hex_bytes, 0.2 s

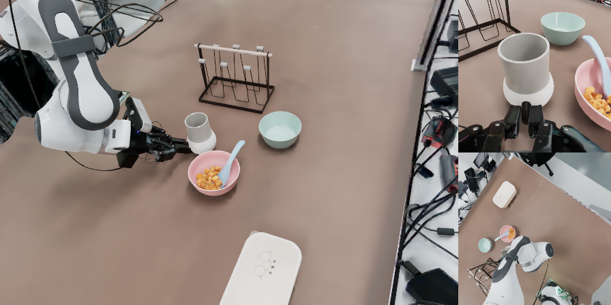R -216 701 653, 70 63 34, 44 0 -90, 10. Camera 741, -9 75 66, 99 12 0

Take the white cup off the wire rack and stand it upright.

800800800800800800FFF
